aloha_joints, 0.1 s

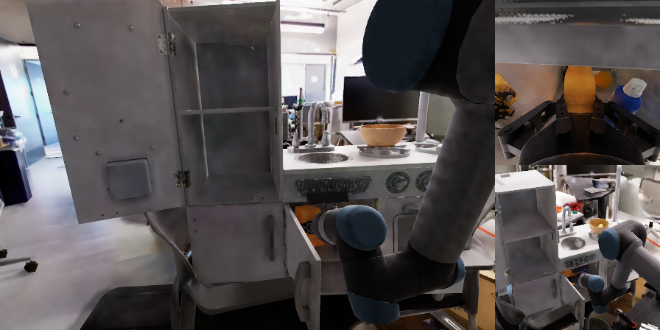R joints -184 -16 94 -230 -99 5, 755 44 77, 86 -22 -46, -25 -97 0, 40. Camera 204 404 421, 93 -29 -23, -31 -95 -6
[-3.210, -0.279, 1.645, -4.017, -1.730, 0.085, 0.47]

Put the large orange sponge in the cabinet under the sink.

[-3.211, -0.256, 1.620, -4.028, -1.730, 0.084, 0.73]
